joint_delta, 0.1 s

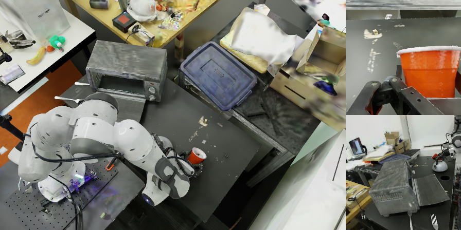R joints -50 37 -9 -127 120 118 17, 440 -417 60, 91 -6 -40, -7 -100 -1, 68. Camera 58 -586 1299, 35 29 -89, 64 -77 0

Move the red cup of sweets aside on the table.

R497498506500517492493499
